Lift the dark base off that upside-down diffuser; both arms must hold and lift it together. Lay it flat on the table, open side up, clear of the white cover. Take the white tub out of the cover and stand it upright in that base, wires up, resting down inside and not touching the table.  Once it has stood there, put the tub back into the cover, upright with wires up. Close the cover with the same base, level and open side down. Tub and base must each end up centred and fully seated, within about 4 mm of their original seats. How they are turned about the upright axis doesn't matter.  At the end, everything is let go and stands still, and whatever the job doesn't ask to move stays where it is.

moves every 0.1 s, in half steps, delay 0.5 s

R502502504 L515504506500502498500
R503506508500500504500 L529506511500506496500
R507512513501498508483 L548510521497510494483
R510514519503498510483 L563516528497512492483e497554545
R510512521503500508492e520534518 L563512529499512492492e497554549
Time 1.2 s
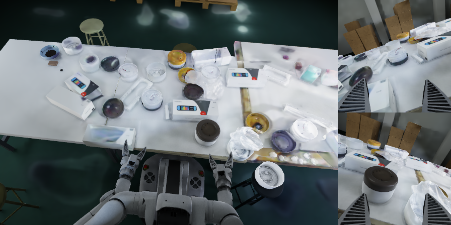C559 R586802363513536593595468499119e542767205 L454803377511535593592531477119e387743244

R510510521503500508488e524532516 L562508534499512492488
R510512519503498508487 L566510533499512492487
R508514521503498508493 L568508535501514494493
R506506515 L541502526502508496500
R508506515503500506486 L541502526500508496486
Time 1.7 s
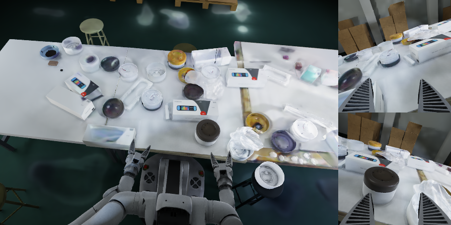C559 R588804367510535593597474500098e544773209 L467806382521536591592524469097e386751253

R510512517501498510486e520526518 L557512526497510494486
R510514519501498510493e524530520 L566510533499512492493
R505506514 L541500528502508496500
R505508514503500506487 L539500528502508496487e505518544
R508512517503500508486 L557512526499512492486e511528551
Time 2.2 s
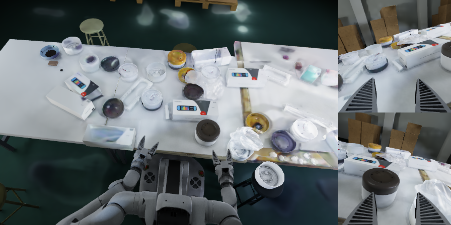C559 R589807370507534594598479500080e547779213 L480809387530536588590519462080e386760264

R510512521503498508493 L566508535499512492493
R506504515503498506500 L539498528501506494500
R506506515503498506487 L539498528501508494487
R508510517503498508486e518518518 L557510526499510492486
R510510521503500510492e518522522 L566508535499512492492
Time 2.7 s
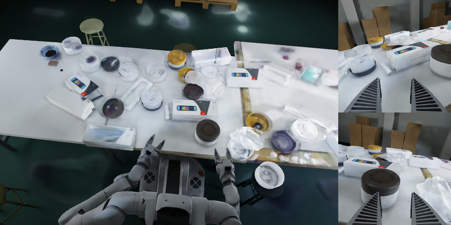C559 R591810374504533594599486501056e550784217 L494813392540536584587513453056e388768275

R508504515 L539498530502506496500
R510506515500500504487 L537500530501506494487
R512512517501498508487 L555510528499510492487
R510512521503498510493 L566508535499512490493
R506508515 L541496528501506494500
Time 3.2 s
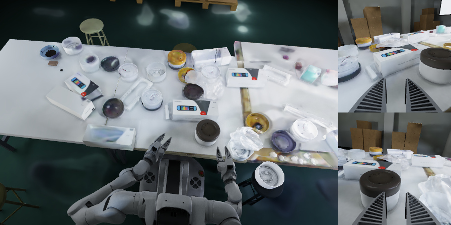C559 R593812378500531595600493502042e552789221 L508816398550534580583506445041e393775285

R506504515502498504486 L539498528501506494487
R508506517503498508486 L557508526499510492487
R512510521503498510493 L566508535499512492493
R508506515 L541498528501508494500
R508506519502500504494 L539500530501506494494
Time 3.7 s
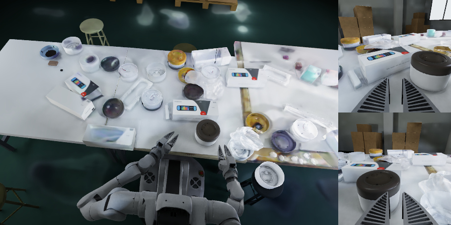C559 R595815382498530595600498503024e554793227 L521818404558532575579500439024e400783294

R509510525503500506494 L552512533499508494493
R511514531503498508500 L561514540499508492500
R508506521502498504505 L535502530502504496505
R510508523502500500496 L527506529
R511514527 L525514531502502498500
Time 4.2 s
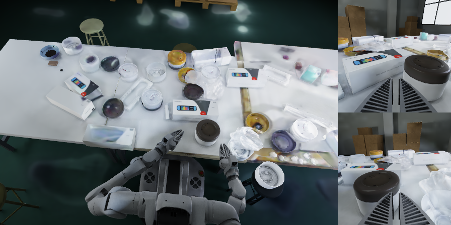C559 R597818385495529596600503504008e556796231 L532821409565530570574496433009e407787301

R511516531 L527514531
R509512527 L521510528
R506508521502500502500 L518508522
R504506516 L514506517
R501504514 L511504513
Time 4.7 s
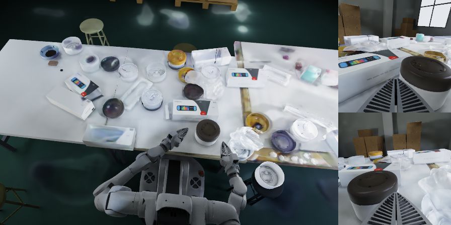C559 R599822391494528596600507504000e558799237 L542825417569528567571493430001e414791309

R499502514 L509504511
R497502512 L507504509
R497502510 L507504507
R499502510 L509504507
R501502510 L509502509
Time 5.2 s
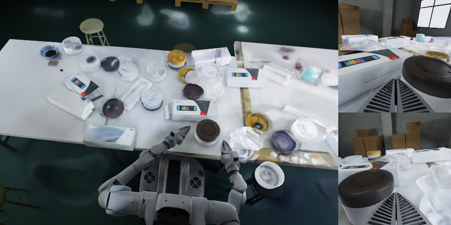C559 R601825395494528596600507504000e560801241 L545827421569527567571493430001e419792312

R501502510 L507502507
R499502506 L505500506
R496500504
R496498502
R496498502
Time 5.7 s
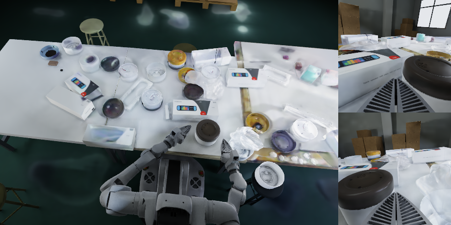C559 R602826397494528596600508504000e560802243 L546829423569527567571493430001e420792314

hold
hold
hold
hold
hold
R499502510 L508502499
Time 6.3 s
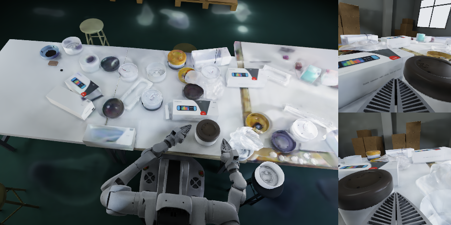C559 R602826398494527596600508504000e561802244 L547829424569527567571493430001e422793315

R498504520 L516502500
R498508536 L528502503
R495512549 L535502504500500500500
R494510543 L534502502
R493508533 L526502503
R492506515 L516502500
R490504505 L508502497
R488504499 L507504493
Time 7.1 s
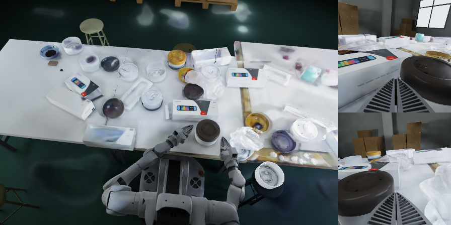C559 R600827404493527596600507505000e561803248 L552829424570527567570493429001e424793316

R484504498 L509504489
R482504498 L509502487
R482504498 L510502485
R484500498 L510498485
R486496497 L510496485
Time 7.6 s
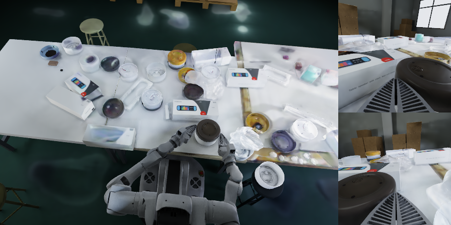C559 R599827409495527596600506504000e561805252 L556829424569527567571493430001e428794317

R486482497 L510480485
R486470497 L511468487
R486444499 L513442487
R486424499 L513422487
R486426501 L513426489
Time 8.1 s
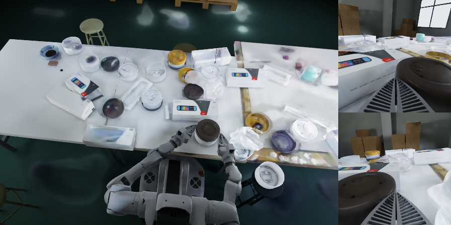C559 R599827409495527596600506503000e561805252 L556829424568527568572494431000e428794317

R486442501 L511444487
R486468501 L511470487
R486484501 L511488487
R486494501 L511498487
R486494501 L511498487
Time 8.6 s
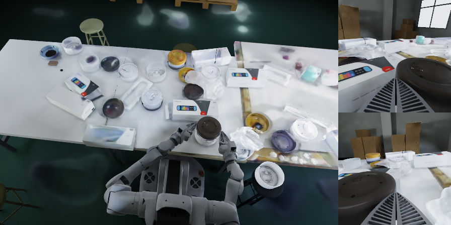C559 R598815408496528596600506503000e562805253 L556816424568527568572494431000e427793318

R486494501 L511498487
R486494501 L511498487
R486494501 L511498487
R486494501 L511498487
R474496499500494502500 L498498482
